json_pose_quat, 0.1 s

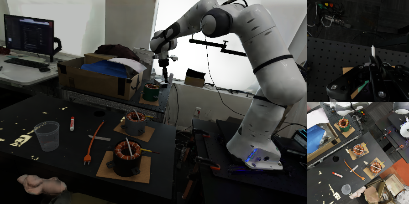R 409 -512 233, -34 0 -94, -11 99 4, 6. Camera 406 577 572, 6 -90 -44, -98 -14 16
{"arm": {"position": [0.409, -0.512, 0.233], "rotation": [0.173, 0.058, -0.983, -0.008], "gripper": 0.006}}

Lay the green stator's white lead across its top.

{"arm": {"position": [0.421, -0.509, 0.229], "rotation": [0.184, -0.074, -0.980, -0.014], "gripper": 0.000}}
